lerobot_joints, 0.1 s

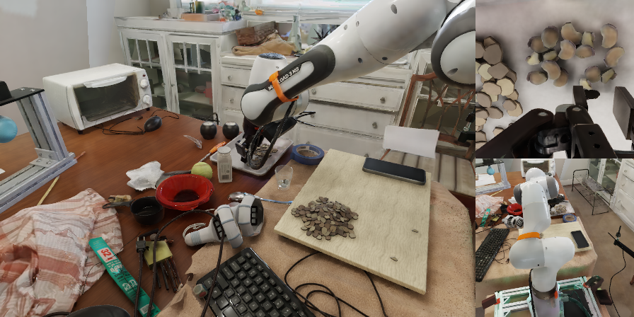R joints 0 57 -16 -74 20 143 -14, 783 -167 28, 23 -6 -97, 13 99 -3, 27. Camera 382 535 501, 46 -73 -51, -85 -53 0
{"j1.pos": 0.1, "j2.pos": 57.0, "j3.pos": -16.3, "j4.pos": -74.4, "j5.pos": 19.6, "j6.pos": 143.0, "j7.pos": -14.5, "grip.pos": 31}

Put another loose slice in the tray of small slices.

{"j1.pos": 0.2, "j2.pos": 56.1, "j3.pos": -16.3, "j4.pos": -75.5, "j5.pos": 19.7, "j6.pos": 143.5, "j7.pos": -14.4, "grip.pos": 31}
